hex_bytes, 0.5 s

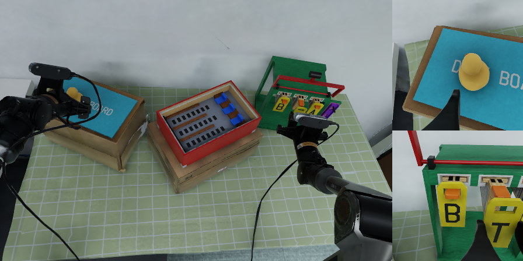R 378 669 461, 13 28 95, 99 0 -13, 33. L -278 597 425, -1 74 67, 99 9 -9, 80. Camera 849, 8 86 51, 100 -9 0

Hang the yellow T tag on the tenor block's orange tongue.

81B7FF8047FD824808BD37C375E8217F572E6E5339
